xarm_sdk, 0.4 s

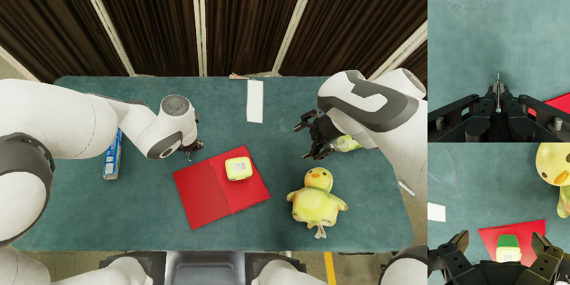R 423 -308 162, -5 39 -92, -99 -16 -1, 85. L 438 69 26, -1 0 -100, -1 -100 0, 1. Camera 139 -31 851, 38 0 -93, 2 -100 0
right.set_servo_cartesian([423.3, -308.1, 161.9, -179.4, 23.0, -80.5])
right.set_gripper_position(850)
left.set_servo_cartesian([437.7, 69.4, 25.6, -179.8, 0.3, -0.5])
left.set_gripper_position(14)

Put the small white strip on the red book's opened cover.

right.set_servo_cartesian([420.7, -308.9, 162.3, -179.7, 23.0, -80.7])
left.set_servo_cartesian([437.3, 69.1, 35.6, -179.8, 0.4, -0.6])
left.set_gripper_position(1)
